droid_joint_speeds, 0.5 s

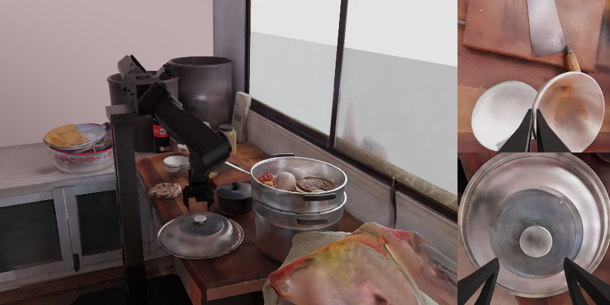R joints -44 74 114 -129 -30 -4 39, 128 -250 134, 6 26 -96, 97 -25 0, 72. L joints -42 -95 -10 118 114 17 -4, 253 398 186, 42 -21 -88, 17 -94 31, 5. Camera -326 -1710 923, 35 87 -34, 93 -37 0

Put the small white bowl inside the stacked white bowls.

[-0.01, 0.00, -0.01, 0.01, -0.03, 0.02, 0.00, 0.26, 0.03, 0.01, -0.23, -0.18, 0.00, -0.19, 0.10, 1.00]
